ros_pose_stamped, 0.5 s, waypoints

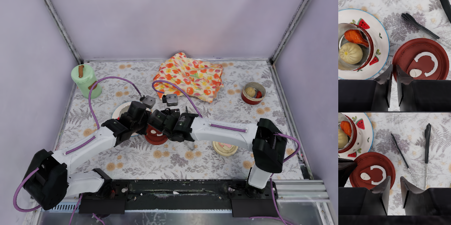R 241 31 143, 72 11 -69, 13 -99 -2, 22. L 259 137 110, 63 -30 -72, -43 -90 0, 8. Camera -176 19 937, 52 2 -86, 0 -100 -2
right_pose: {position: {x: 0.2407, y: 0.0306, z: 0.1428}, orientation: {x: -0.917, y: -0.058, z: -0.393, w: 0.036}}
right_gripper: {position: 0.0219}
left_pose: {position: {x: 0.2593, y: 0.1366, z: 0.1101}, orientation: {x: 0.904, y: -0.203, z: 0.366, w: 0.084}}
left_gripper: {position: 0.0077}

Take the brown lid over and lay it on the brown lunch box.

right_pose: {position: {x: 0.2401, y: 0.0326, z: 0.1089}, orientation: {x: -0.916, y: -0.056, z: -0.395, w: 0.039}}
right_gripper: {position: 0.0225}
left_gripper: {position: 0.0000}
